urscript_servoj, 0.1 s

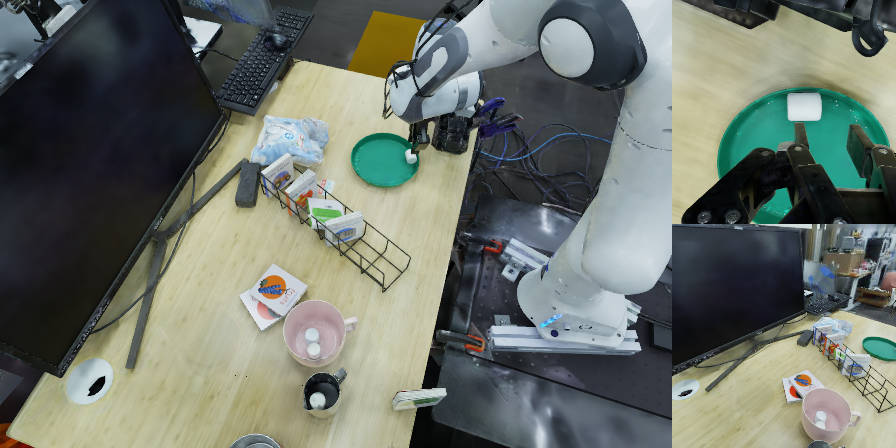R joints -13 17 -24 -140 18 155 -77, 376 -310 83, 0 -1 -100, -40 92 -1, 36. Camera 319 494 972, 17 -49 -85, -95 -32 0
servoj([-0.2279, 0.2885, -0.4187, -2.4378, 0.3152, 2.7036, -1.3498])
rq_move(150)

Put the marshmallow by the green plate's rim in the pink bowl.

servoj([-0.2490, 0.3210, -0.4027, -2.3970, 0.3368, 2.6863, -1.3852])
